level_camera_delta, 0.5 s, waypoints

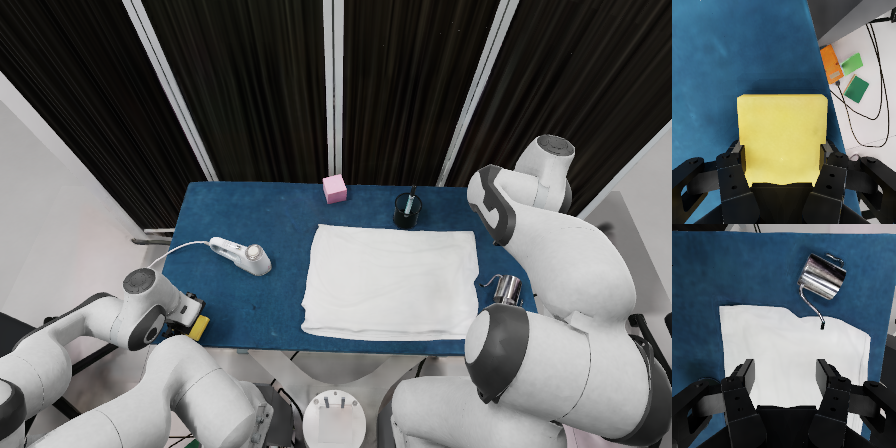R 417 876 512, 0 100 0, -1 0 -100, 55. L -445 1126 341, 1 100 0, -35 1 -94, 55. Camera 1147, -1 85 52, 100 1 0

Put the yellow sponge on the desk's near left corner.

R500499501500500500499 L491501506500498501460
